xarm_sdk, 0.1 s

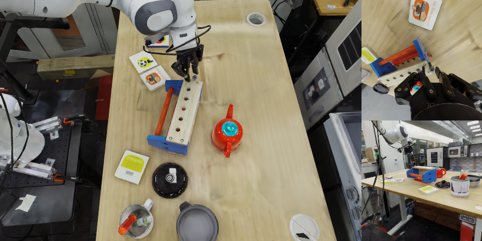R 663 138 142, 17 -18 -97, 70 72 -1, 40. Camera 588 -392 848, 3 45 -89, 100 -6 1
arm.set_servo_cartesian([663.4, 137.6, 142.3, -179.2, 14.1, 135.9])
arm.set_gripper_position(384)

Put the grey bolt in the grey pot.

arm.set_servo_cartesian([673.2, 137.1, 138.0, -179.7, 15.1, 136.0])
arm.set_gripper_position(379)
